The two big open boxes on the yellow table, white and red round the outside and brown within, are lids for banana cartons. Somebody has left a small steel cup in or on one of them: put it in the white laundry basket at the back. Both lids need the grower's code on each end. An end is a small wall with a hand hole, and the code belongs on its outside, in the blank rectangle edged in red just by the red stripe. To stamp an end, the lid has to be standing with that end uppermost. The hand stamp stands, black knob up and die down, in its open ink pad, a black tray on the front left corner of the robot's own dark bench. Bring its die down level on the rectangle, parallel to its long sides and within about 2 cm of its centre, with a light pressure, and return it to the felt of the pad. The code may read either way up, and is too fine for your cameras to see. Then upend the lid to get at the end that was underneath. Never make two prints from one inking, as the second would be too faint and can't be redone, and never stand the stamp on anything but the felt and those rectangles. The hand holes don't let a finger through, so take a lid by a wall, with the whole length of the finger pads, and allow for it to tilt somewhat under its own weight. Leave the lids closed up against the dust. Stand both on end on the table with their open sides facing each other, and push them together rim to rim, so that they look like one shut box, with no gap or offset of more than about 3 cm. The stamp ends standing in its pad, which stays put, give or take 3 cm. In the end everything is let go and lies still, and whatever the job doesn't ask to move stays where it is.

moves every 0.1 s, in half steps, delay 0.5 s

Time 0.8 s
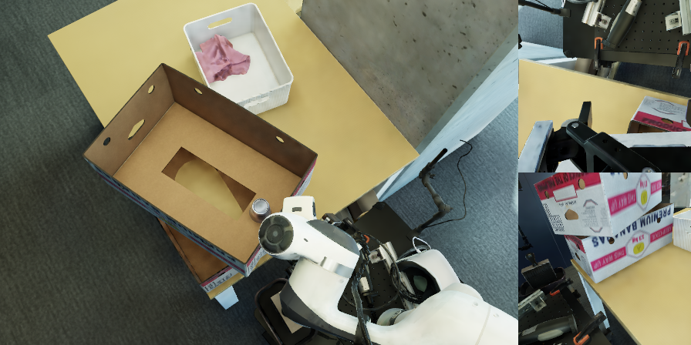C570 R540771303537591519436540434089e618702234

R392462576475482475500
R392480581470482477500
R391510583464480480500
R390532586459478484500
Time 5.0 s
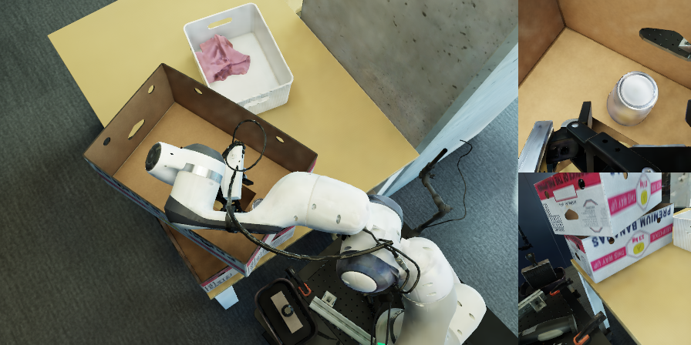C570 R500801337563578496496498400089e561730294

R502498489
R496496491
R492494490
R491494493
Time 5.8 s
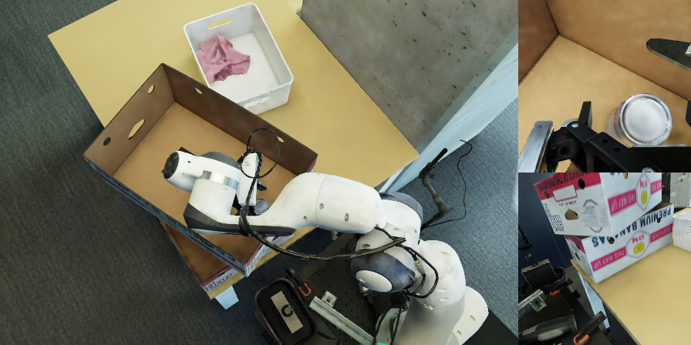C570 R508808336564577496496498400089e568724293

R501502502500500500460
R500502500500500500460
R498500501500500500460
R498500501500500500460
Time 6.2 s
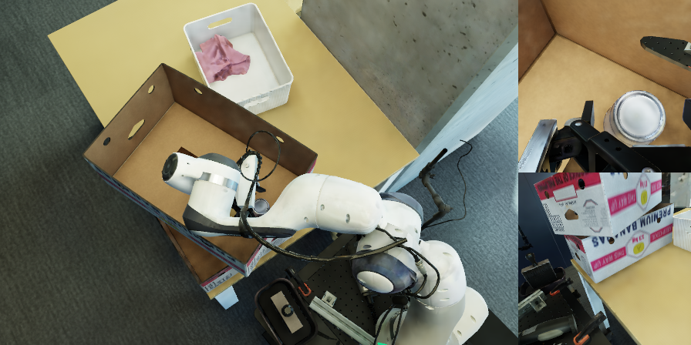C570 R507807335563578497495500400079e568723293

R498500501500500500460
R498500501500500500460
hold
hold
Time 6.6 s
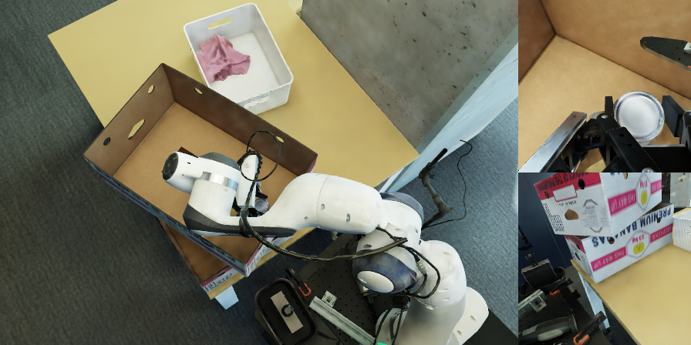C570 R507807335563578496494500400050e568723293

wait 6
R498484501
R498468501
R495438504498498501490
R494410507498496501490
R482380526500484504490
R469362546501472508490
R469350564504458509490
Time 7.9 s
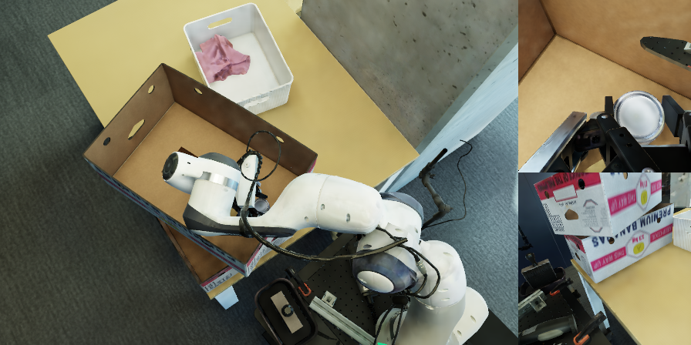C570 R507807335563578497494500400050e568723293

R474346572505452509490
R485348577504446505490
R494348579505444502490
R501352585504442500490
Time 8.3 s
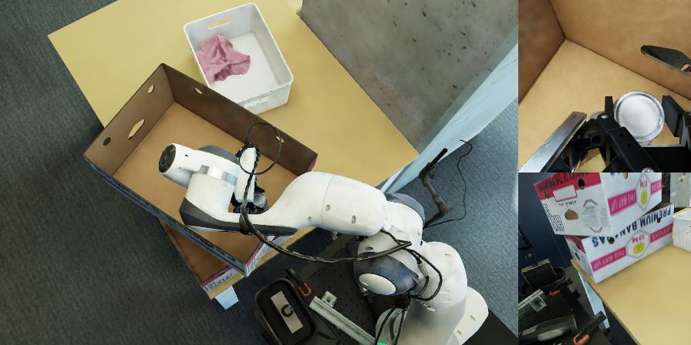C570 R504797338560580499496501400050e568722291

R504356588506442498490
R507366600506442498490
R507376611506440498490
R512394630505440496490
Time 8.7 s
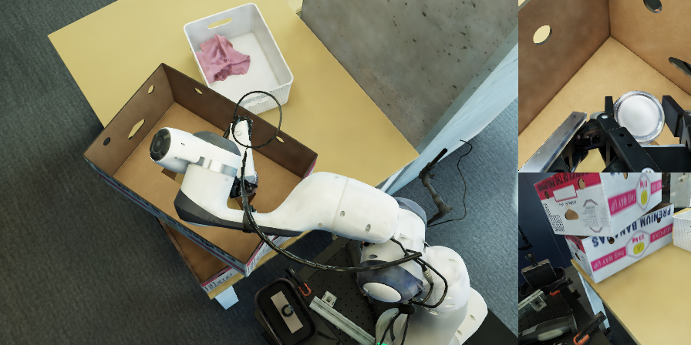C570 R498775348551585514519506402050e569720288

R520410645506442493490
R525436658505444490490
R530456664504446488490
R528484667503448486490
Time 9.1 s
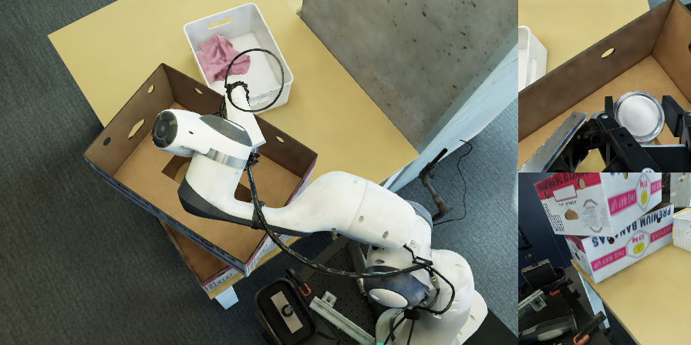C570 R498754360543585531545510411050e571717286

R527506670501448487490
R527530668501450487490
R528544667501450485490
R530558660501450485490
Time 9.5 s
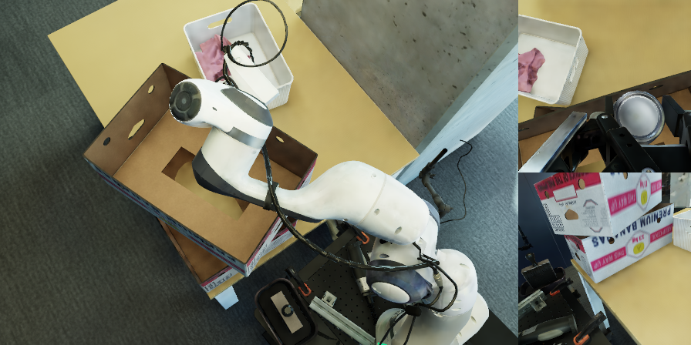C570 R500740380532584544568512427050e574717289

R532568655501450485490
R536578647501450487490
R539586639501450487490
R542596630499448487490
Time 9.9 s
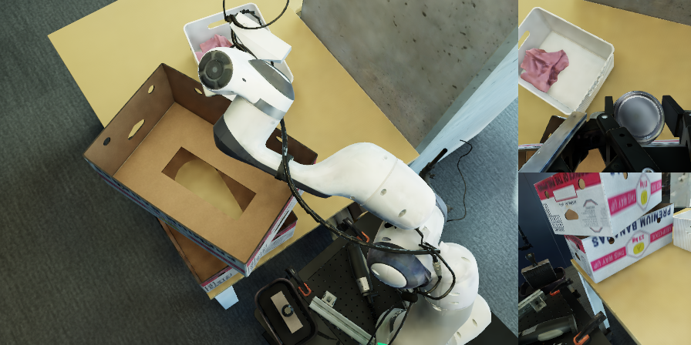C570 R504740403523582552584510447050e577719295

R540602620499448487490
R538612610500446489490
R535620602501444491490
R530632589502444493490
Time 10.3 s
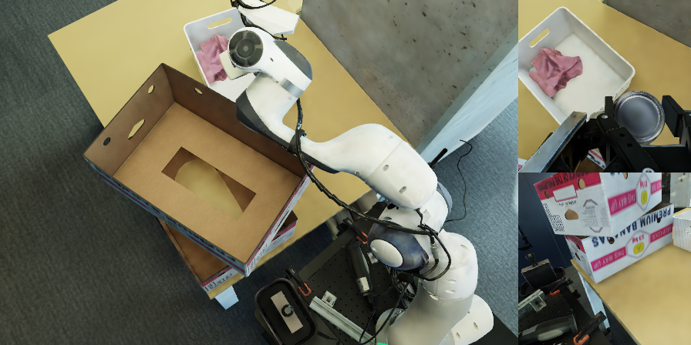C570 R509750427514581558595507468050e581724304

R526638582502444493490
R511648567505446492490
R495654553508450493490
R473658536510456492490
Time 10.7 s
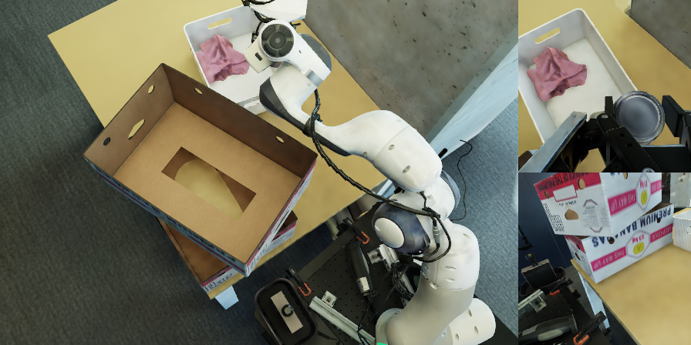C570 R516764446503579561600502492050e587729312

R461660526511462489490
R457638527510470487490
R460616535508478488490
R469580542507486491490
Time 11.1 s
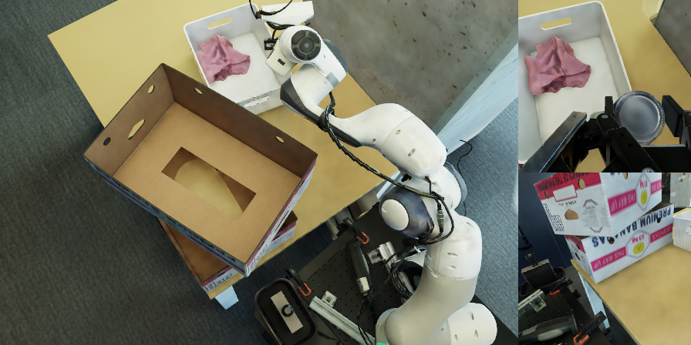C570 R520783459489577563598499517050e593736319

R476554550508492493490
R485536549508494493490
R491530544508496493490
R498524533505498492490
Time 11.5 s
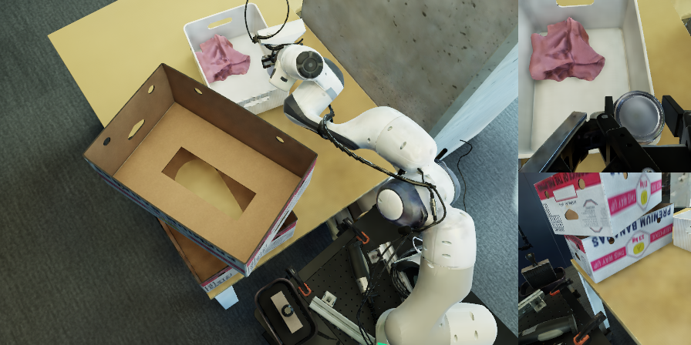C570 R515806462480576562594497534050e594746325

R503520525503498492490e485550510
R507516517503498490490e490538508
R510516513501498491490
R513518512499500492490
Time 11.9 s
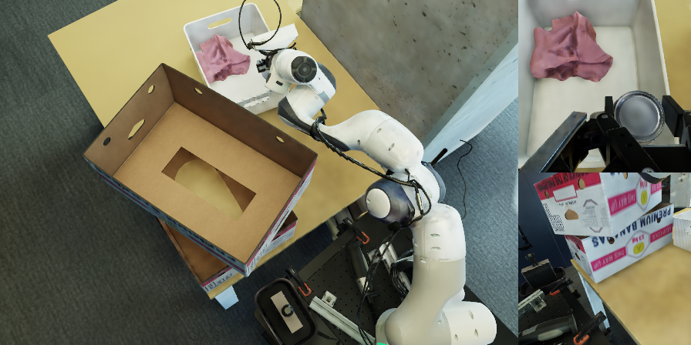C570 R511813466478575563593496537050e590756328

R516518509499500492490
R511516506500500494490
R506512504
R503506501
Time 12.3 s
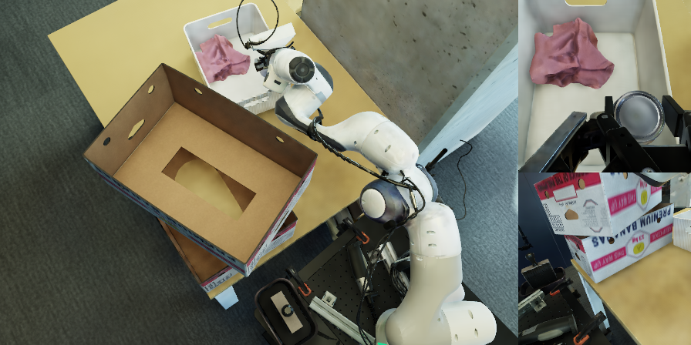C570 R509814468477573564592495538050e588761329

hold
hold
R499496498
hold
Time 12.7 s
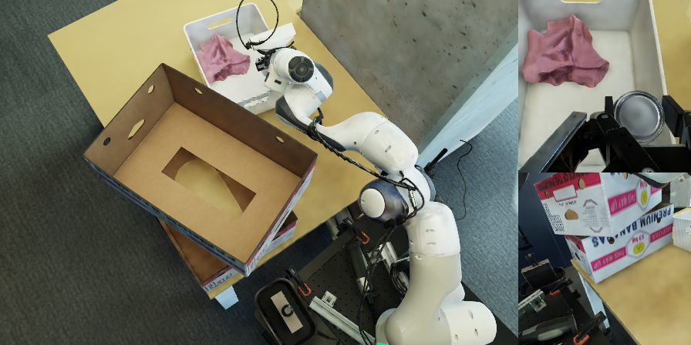C570 R511816469479574564592493538050e588763330

hold
hold
R501512497
R503524497497500499490
